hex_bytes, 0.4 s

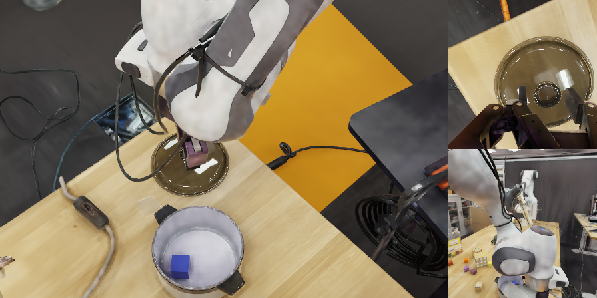R -54 765 526, 0 100 0, 28 0 -96, 47. Camera 801, 0 82 57, 100 0 0

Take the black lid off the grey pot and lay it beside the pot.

7FB8004887F27F880B000
